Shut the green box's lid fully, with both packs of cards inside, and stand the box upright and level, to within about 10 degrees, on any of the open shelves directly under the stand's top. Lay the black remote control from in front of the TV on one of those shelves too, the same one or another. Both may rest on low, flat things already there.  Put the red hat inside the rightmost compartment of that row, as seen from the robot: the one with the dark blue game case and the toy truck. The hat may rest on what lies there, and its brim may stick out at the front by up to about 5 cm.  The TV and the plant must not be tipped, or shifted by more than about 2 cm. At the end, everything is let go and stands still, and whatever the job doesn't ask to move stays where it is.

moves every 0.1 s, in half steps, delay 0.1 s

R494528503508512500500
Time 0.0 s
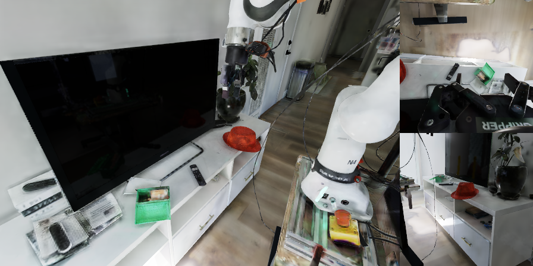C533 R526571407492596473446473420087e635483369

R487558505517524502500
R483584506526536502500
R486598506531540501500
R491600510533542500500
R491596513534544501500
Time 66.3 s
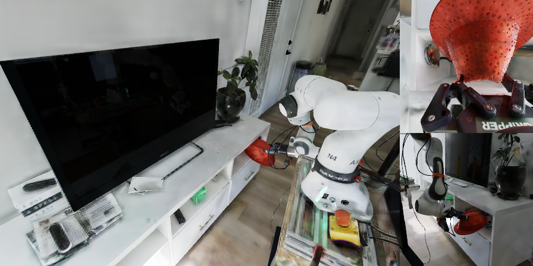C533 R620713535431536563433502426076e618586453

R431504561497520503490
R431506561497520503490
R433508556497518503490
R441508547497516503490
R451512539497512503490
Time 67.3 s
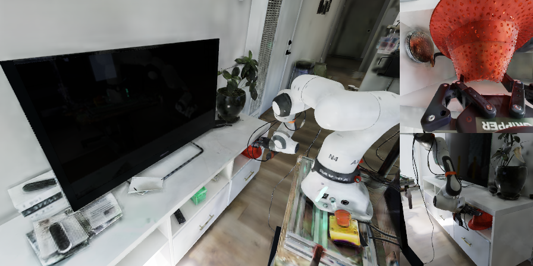C533 R600712553439535571425502434076e610587453

R479528502496504502490
R478528504496504502490e495528490
R476528505496504502490e497528489
R478530504494502503490
R484528499
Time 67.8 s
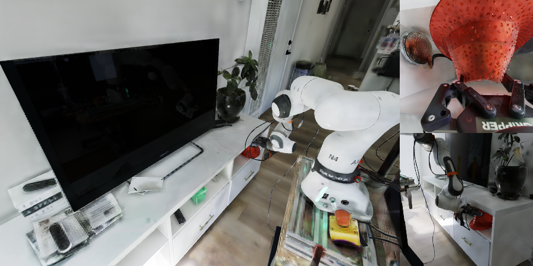C533 R598714556440536572424502435076e610589452

R491526495
R492526490
R494524489
R494520489
R495514493
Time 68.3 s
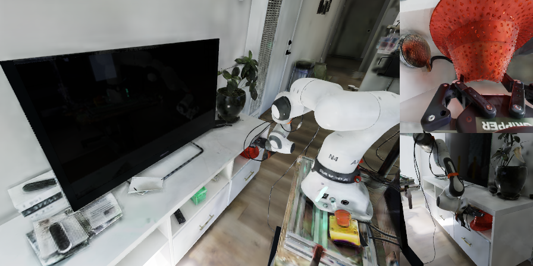C533 R597716556440536571424500436076e610591451

R497506497
hold
hold
hold
hold
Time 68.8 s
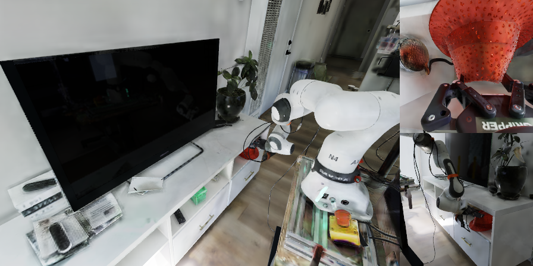C533 R596717555440536571424499435075e610593451

R501498499500502497514
R501498499500502497512
R501498499500502497512
R500496500501500499505
hold
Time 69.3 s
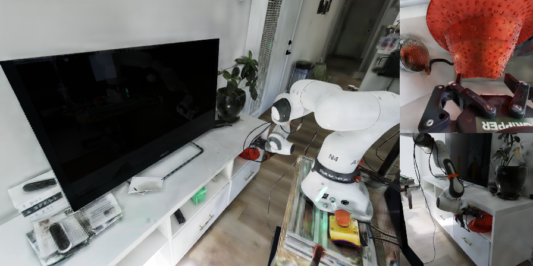C533 R596717555440537571424499435087e610593451

hold
hold
hold
hold
hold
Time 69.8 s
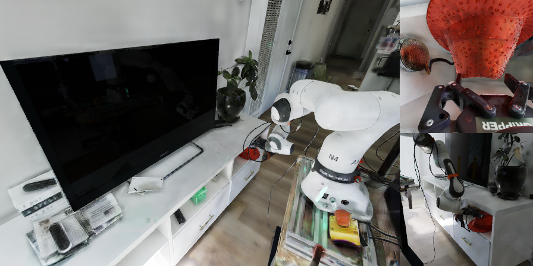C533 R596717556440537571424500436087e609593451

hold
R515490484
R527480468
R537472456
R541464448
R544460443496498499500
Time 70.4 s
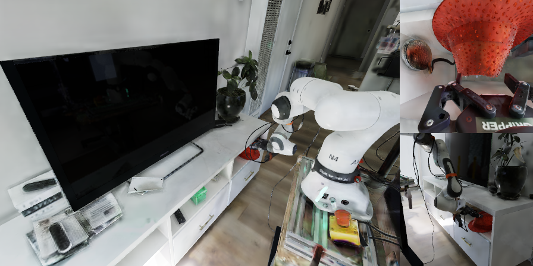C533 R599716552440537571424501435087e609589452

R541458443493496496500
R534460447491494495500
R523464451491490495500e476442511
R512470454491488495500e471454506
R505478456490488496500
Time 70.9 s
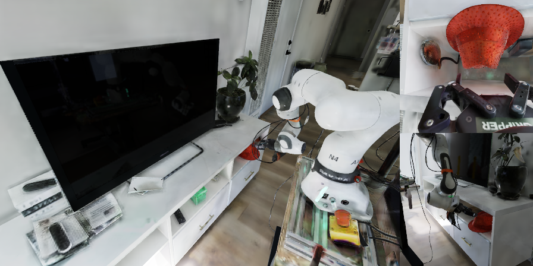C533 R609711545442542570424502435087e609580455

R500484462490490499500
R500486467489492501500
R499488472490492502500
R500488473490492502500e482488499
R500488476489492503500e480490498
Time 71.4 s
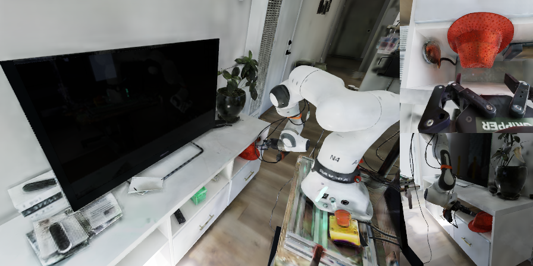C533 R612709540442547567426504433087e605575455

R496490478490492505500
R491494483492494506500
R489496488495496506500
R490498491495496506500
R490496493495496506500
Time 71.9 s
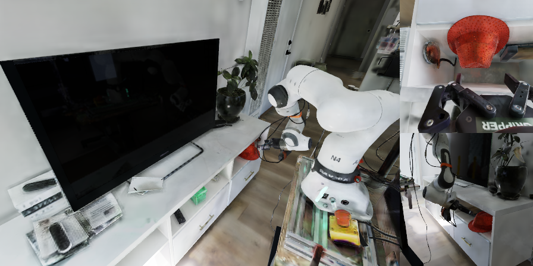C533 R613708537441549565427504431087e602574455

R488496495495496506500
R487496494495496506500
R488498495495496506500
R493500496496498504500
R497500497
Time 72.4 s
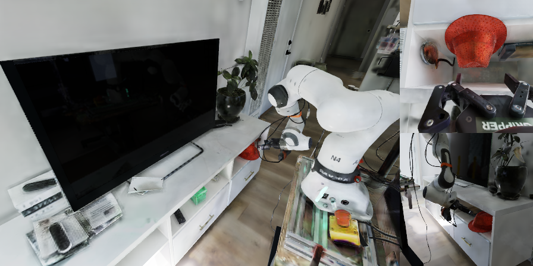C533 R612708537440549563428501430087e602574455

hold
hold
hold
hold
hold
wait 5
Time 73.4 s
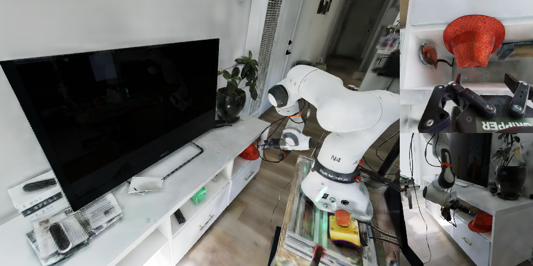C533 R612708537439549562428500430087e602574455

hold
hold
hold
hold
hold
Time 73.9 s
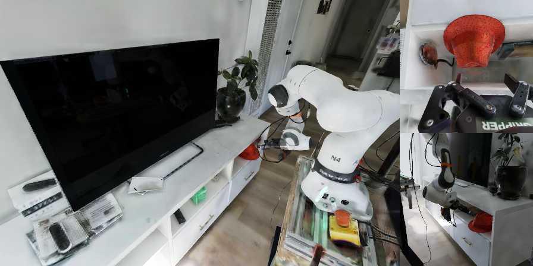C533 R612708537439549563428500430087e602574455

done
